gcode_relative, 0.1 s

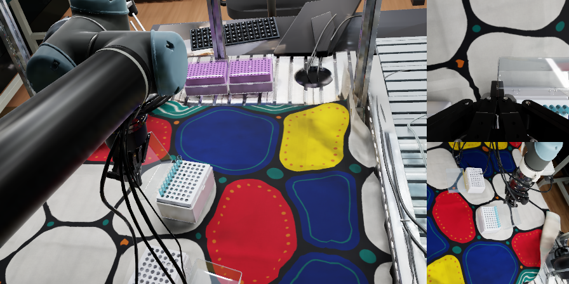R 572 78 108, 2 12 -99, 98 -20 -1, 2. Camera -1 -248 738, 72 20 -66, 14 -98 -13

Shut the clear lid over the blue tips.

G91 G1 X-1.0 Y-4.5 Z0.2 A4.0 B-0.7 C0.0 S0.2
